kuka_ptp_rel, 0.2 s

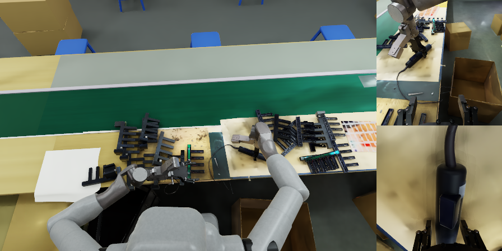R joints 61 45 -80 -50 -10 30 71, 468 -454 18, -9 -18 -98, 90 -43 0, 49. L joints -36 45 64 -115 -41 19 -25, 330 -82 224, 10 -93 -36, -99 -11 -1, 70. Camera 35 -49 1203, 48 -1 -87, -6 -100 -2

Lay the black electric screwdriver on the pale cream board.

R: PTP_REL {A1 -0.04, A2 0.17, A3 0.02, A4 -0.18, A5 0.04, A6 -0.41, A7 0.00}
R: GRIP(52.7)
L: GRIP(70.2)
